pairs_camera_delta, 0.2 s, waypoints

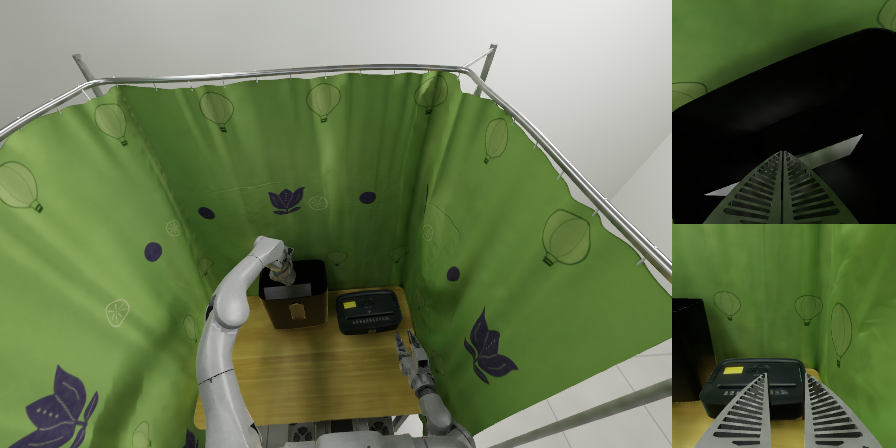R 264 434 1140, -9 -42 90, 99 -8 6, 40. L -217 266 1304, -2 47 88, 96 26 -11, 0. Camera 1428, -1 -69 -72

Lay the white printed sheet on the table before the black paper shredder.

R: position x=+0 y=+0 z=+0 rotation rx=+0.0 ry=+0.1 rz=-0.1 grip=+1 | L: position x=+4 y=-21 z=-6 rotation rx=+5.4 ry=+3.2 rz=+6.5
